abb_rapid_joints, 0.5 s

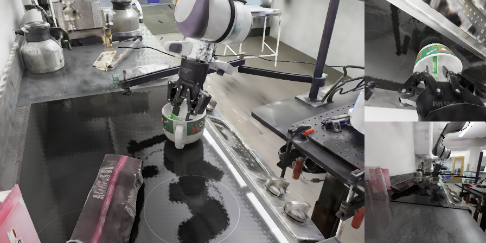R joints -17 23 -12 -133 65 158 -107, 464 -265 66, 32 11 -94, -29 96 2, 49. Camera 804 384 515, -40 -75 -53, -88 47 0
MoveAbsJ [-17.5,22.6,-12.1,-133.4,65.5,157.9,-106.6], vmax, fine, tool0;
g_MoveTo 49.3;

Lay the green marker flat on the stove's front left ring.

MoveAbsJ [-17.3,22.7,-11.9,-133.6,65.0,158.9,-106.5], vmax, fine, tool0;
g_MoveTo 49.4;
